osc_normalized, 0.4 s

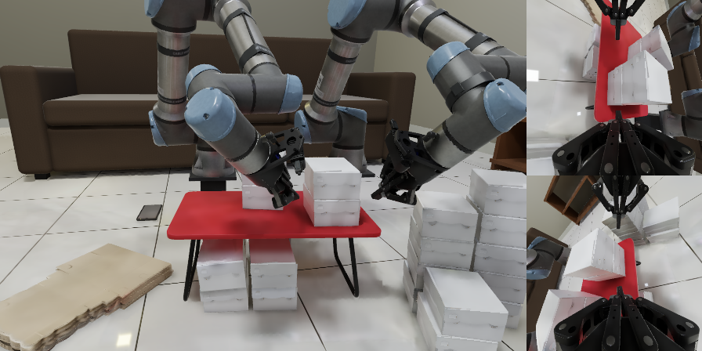R 505 -62 312, -49 57 -66, 79 -2 -61, 0. L 513 130 312, -60 -35 -72, -77 2 63, 1. Camera 1203 -216 569, -95 12 -28, 12 99 1

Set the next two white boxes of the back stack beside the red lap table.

[-0.039, 0.069, 0.066, -0.022, 0.002, 0.008, 1.00, -0.051, 0.083, 0.069, -0.010, -0.018, 0.023, 0.99]
